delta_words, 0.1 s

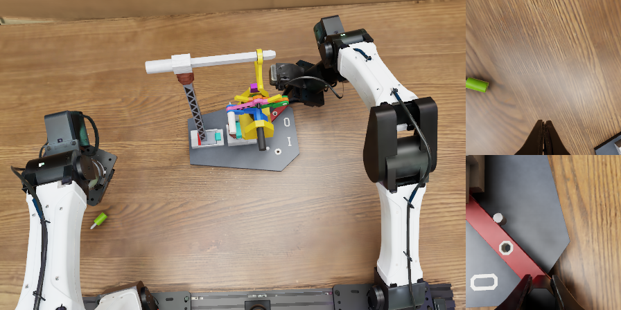R 102 862 441, -54 84 -2, -3 0 100, 15. L -301 760 221, -17 95 25, 39 -17 90, 2. Camera 900, -3 94 33, 100 4 0

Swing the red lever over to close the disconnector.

R close 15 L left 16 down 2 near 21 tipnear 2 ccw 5 tipright 6 close 1
